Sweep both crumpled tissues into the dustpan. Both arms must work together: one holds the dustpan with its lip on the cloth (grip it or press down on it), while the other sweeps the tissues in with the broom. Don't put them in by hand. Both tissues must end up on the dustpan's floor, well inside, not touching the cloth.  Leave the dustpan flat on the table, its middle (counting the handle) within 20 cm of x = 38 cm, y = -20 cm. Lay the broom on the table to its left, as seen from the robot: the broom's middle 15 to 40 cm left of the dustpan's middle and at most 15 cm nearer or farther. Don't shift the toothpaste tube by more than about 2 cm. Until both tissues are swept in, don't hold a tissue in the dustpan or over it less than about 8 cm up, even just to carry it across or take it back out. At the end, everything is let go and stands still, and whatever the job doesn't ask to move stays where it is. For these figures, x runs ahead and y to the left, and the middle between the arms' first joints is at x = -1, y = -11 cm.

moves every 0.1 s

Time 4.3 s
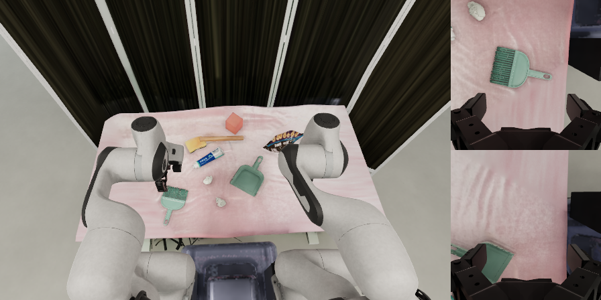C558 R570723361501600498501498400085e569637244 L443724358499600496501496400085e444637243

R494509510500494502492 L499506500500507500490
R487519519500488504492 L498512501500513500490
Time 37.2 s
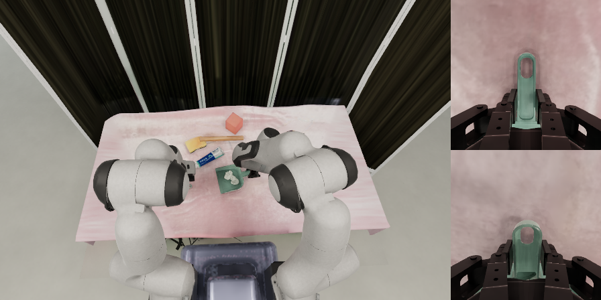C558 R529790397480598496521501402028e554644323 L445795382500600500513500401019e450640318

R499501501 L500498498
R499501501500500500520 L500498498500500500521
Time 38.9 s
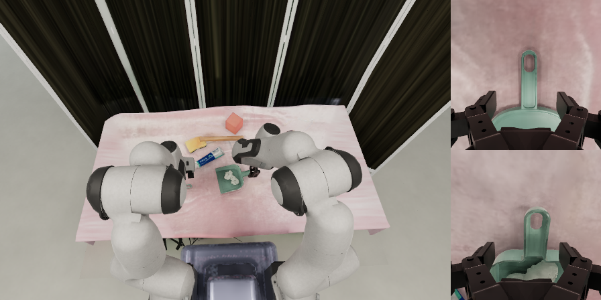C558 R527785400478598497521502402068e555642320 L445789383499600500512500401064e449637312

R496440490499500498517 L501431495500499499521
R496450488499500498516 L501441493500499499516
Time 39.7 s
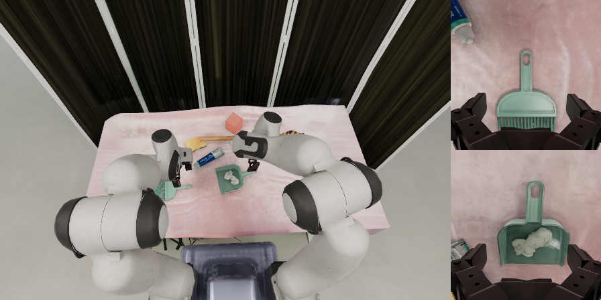C558 R523765399477597497521502402085e559635308 L446768382502600501511500401084e442631292

R506501493498500497500 L497498499
R504500494 L498498500
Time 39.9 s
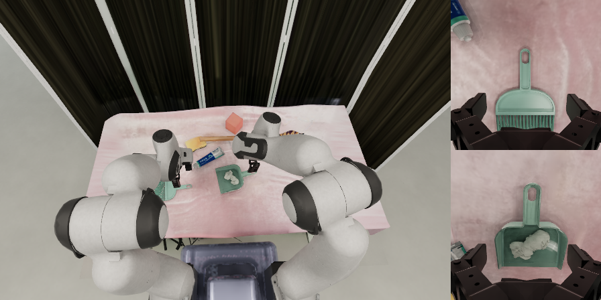C558 R524766398479598496521501402085e559635308 L445768381500600500512500401084e442631292

R503499496 L498498501
R502498497 L499498501
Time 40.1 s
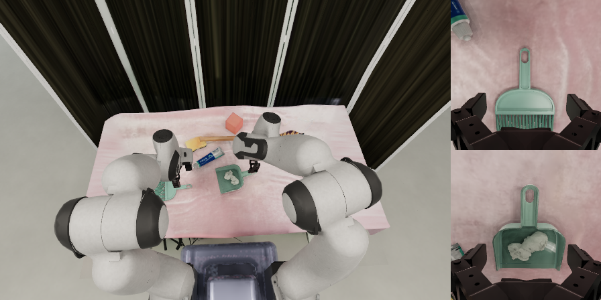C558 R525766397480598496521500402085e559635308 L445768381500600500512500401084e442631292

R500498498 L499497502
R500498499 L499497502
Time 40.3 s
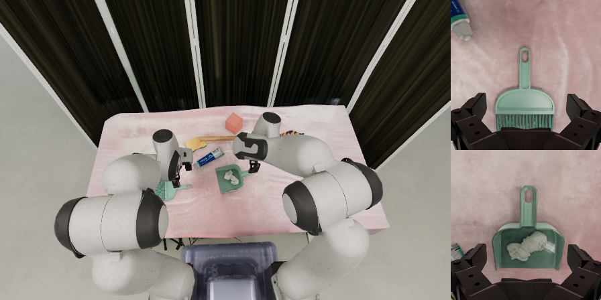C558 R525766397480598496521500402085e559635307 L445768381500600500512500401084e442631291

L499498502
L500498501
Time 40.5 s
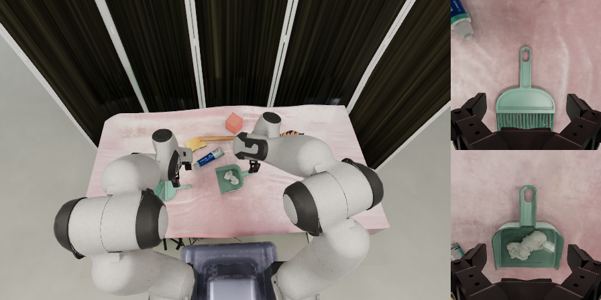C558 R525765397480598496521500402085e559635307 L445767382500600500513500401084e442631291

hold
hold
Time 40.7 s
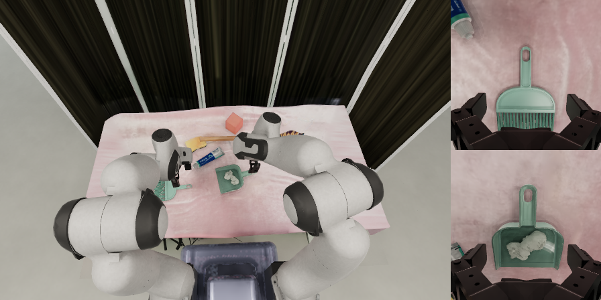C558 R525765397480598496521500402085e559635307 L445767382500600500512500401084e442631291

hold
hold
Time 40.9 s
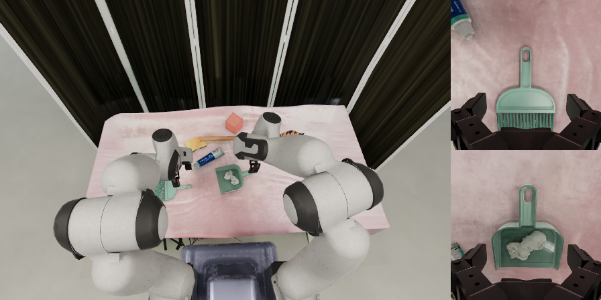C558 R525765397480598496521500402085e559635307 L445767382500600500512500401084e442630291

hold
hold
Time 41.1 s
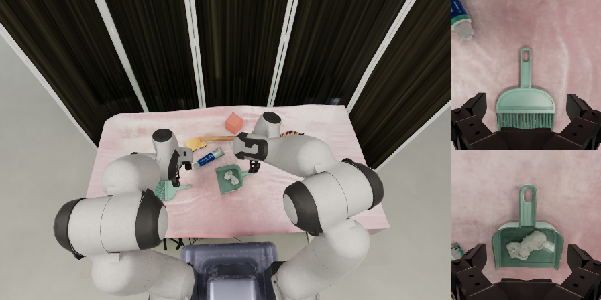C558 R525765397480598496521500402085e559635307 L445767382500600500512500401084e442630291

hold
hold
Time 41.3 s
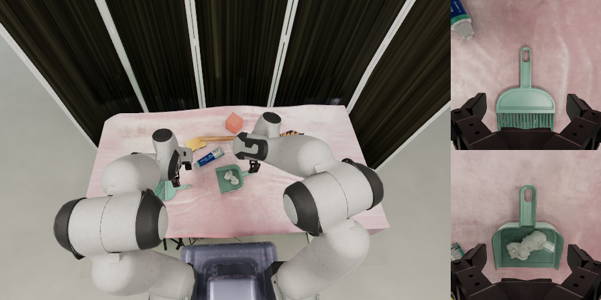C558 R525765397480598496521500402085e559635307 L445767382500600500512500401084e442630291

hold
hold
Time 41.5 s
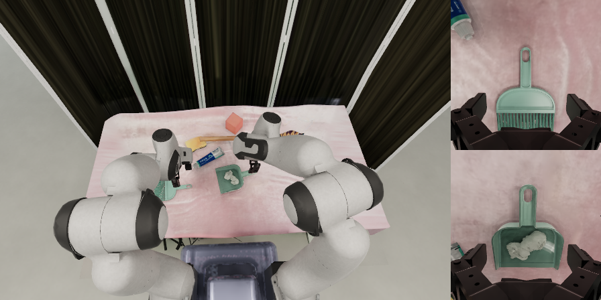C558 R525765397480598496521500402085e559635307 L445767382500600500512500401084e442630291

hold
hold
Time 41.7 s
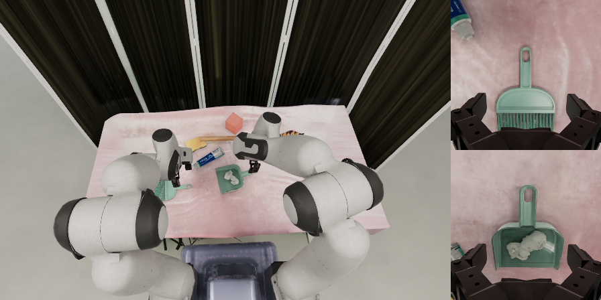C558 R525765397480598496521500402085e559635307 L445767382500600500512500401084e442630291

hold
hold
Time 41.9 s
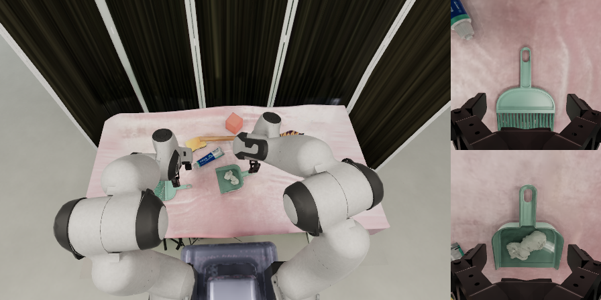C558 R525765397480598496521500402085e559635307 L445767382500600500512500401084e442630291

hold
hold
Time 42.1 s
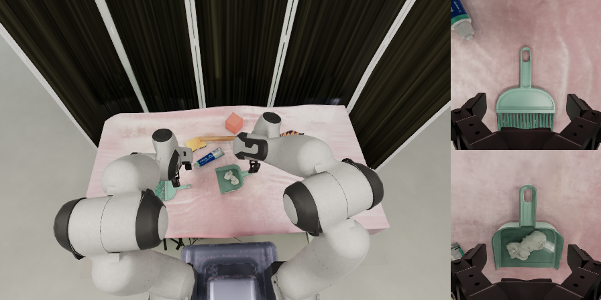C558 R525765397480598496521500402085e559635307 L445767382500600500512500401084e442630291

done
